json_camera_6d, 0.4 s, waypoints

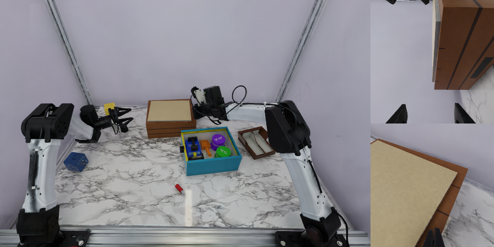R 45 -72 905, -48 -9 87, 84 -34 43, 0. L -280 -44 895, 86 -32 40, 0 78 63, 52. Camera 658, 1 -76 -64
{"right": {"position": [0.045, -0.072, 0.905], "rotation": [-0.258, -0.937, -0.236, 0.839, -0.338, 0.426], "gripper": 0.000}, "left": {"position": [-0.280, -0.044, 0.895], "rotation": [0.517, 0.536, -0.667, -0.002, 0.780, 0.626], "gripper": 0.052}}

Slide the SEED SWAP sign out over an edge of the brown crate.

{"right": {"position": [0.046, -0.075, 0.902], "rotation": [-0.260, -0.937, -0.234, 0.841, -0.338, 0.423], "gripper": 0.000}, "left": {"position": [-0.275, -0.037, 0.895], "rotation": [0.491, 0.564, -0.663, -0.018, 0.768, 0.640], "gripper": 0.052}}
